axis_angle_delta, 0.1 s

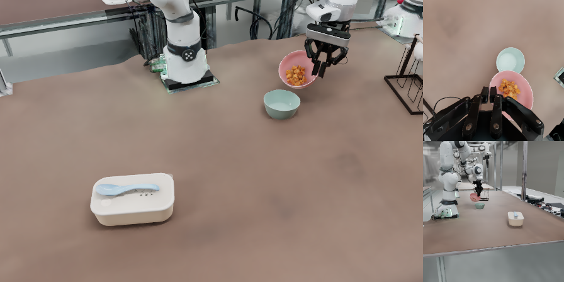R 322 345 134, -5 -5 -100, -71 -70 7, 3. Camera 1192 -369 791, -69 28 -66, 37 93 0

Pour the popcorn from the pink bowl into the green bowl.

position: -0.1 -0.2 0.1; rotation: -0.04 -0.90 -0.44 0.2; gripper: 0.0
